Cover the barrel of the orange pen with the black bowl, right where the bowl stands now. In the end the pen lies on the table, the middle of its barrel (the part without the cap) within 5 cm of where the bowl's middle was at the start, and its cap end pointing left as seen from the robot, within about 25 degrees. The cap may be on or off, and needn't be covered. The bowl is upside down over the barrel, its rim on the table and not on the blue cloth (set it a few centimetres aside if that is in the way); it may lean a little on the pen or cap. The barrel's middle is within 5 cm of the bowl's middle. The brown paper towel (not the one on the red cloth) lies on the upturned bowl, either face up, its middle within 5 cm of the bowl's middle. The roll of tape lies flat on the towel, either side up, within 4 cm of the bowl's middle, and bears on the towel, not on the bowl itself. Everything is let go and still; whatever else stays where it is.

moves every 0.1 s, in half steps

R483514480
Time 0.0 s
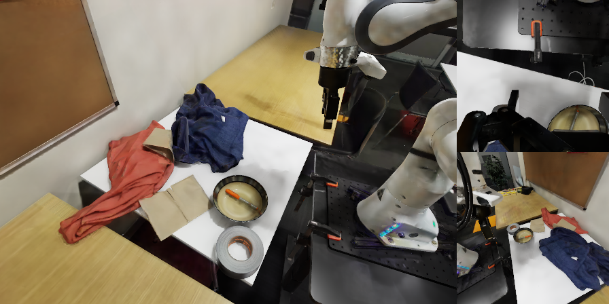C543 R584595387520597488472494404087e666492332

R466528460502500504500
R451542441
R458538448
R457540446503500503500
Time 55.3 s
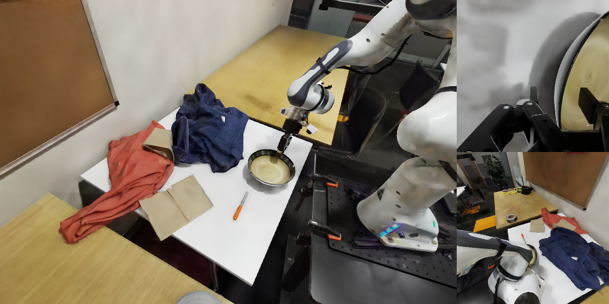C543 R571671425473585456454448428050e634517406

hold
R502498501500500500460
R502498501500500500460
R502498501500500500460
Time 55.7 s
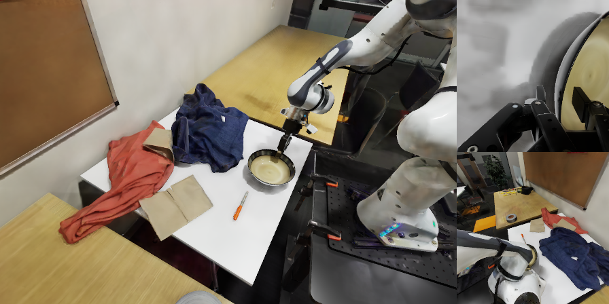C543 R571671425473585456454448428031e634517406

R502498501500500500463
R502498501502500501474
R502498501502500501484
R500498500500500500494
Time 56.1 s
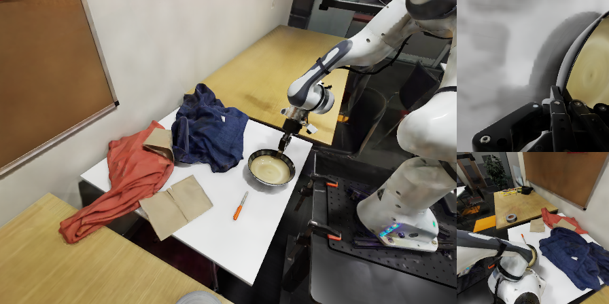C543 R571671425473586456454448428004e634517406

hold
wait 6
R500466500512500492496
R502436501524500484496
R498414499537500476496
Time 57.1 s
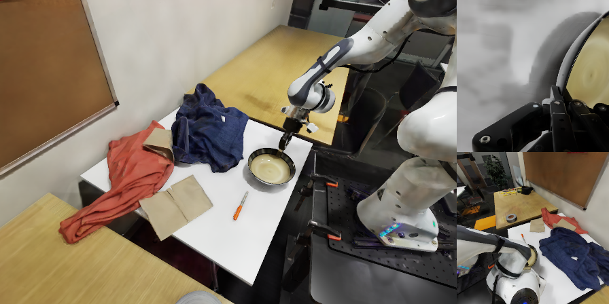C543 R571668426475589461452453426004e633514402

R497402495543498472496
R496402486546498469496
R497408482549500468496
R499420480549500468496
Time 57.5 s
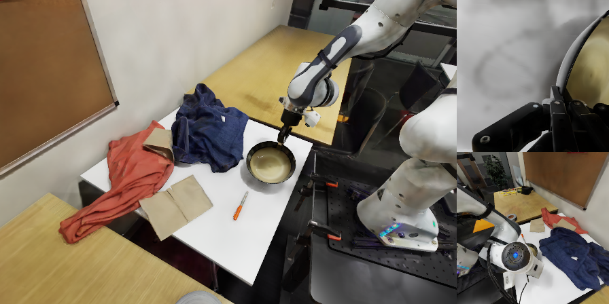C543 R569656425489597481448478417004e623500387

R499426480549502471496
R493432478548502473496
R487436475549502474496
R482440471548502476496
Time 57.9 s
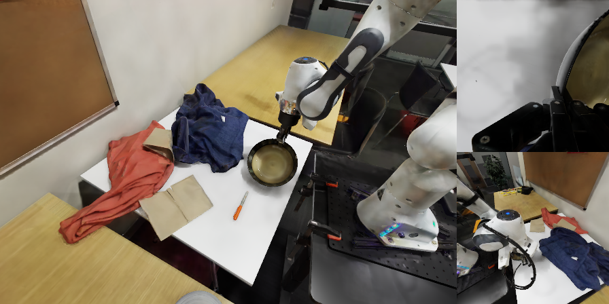C543 R568648421506600504448507415004e617493371

R477444469548502478496
R475446465547502477496
R474446466545504476496
R469446465545504476496
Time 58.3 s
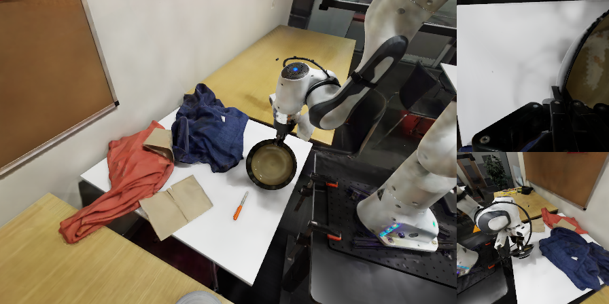C543 R564642414518595527451532419004e615490360

R463446463546502474496
R458446460548500476496
R452448458548500476496
R446454455546500474496
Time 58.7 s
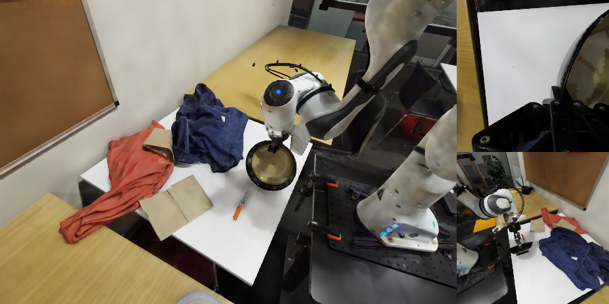C543 R561635406531582548457557430004e612489354

R443460453546500474496
R438474449544500474496
R437488445542500473496
R435502441541500472496
